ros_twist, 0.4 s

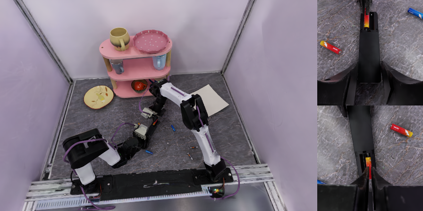R 332 -28 47, -43 40 -81, 65 76 4, 3. L 244 24 25, 79 -52 -32, -55 -83 0, 38. Camera -176 -25 925, 57 -3 -82, -7 -100 -1

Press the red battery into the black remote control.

right_twist: {linear: {x: 0.011, y: -0.006, z: 0.029}, angular: {x: 0.00, y: 0.00, z: 0.00}}
right_gripper: {position: 0.003}
left_twist: {linear: {x: 0.000, y: -0.001, z: 0.000}, angular: {x: 0.00, y: 0.00, z: 0.00}}
left_gripper: {position: 0.000}
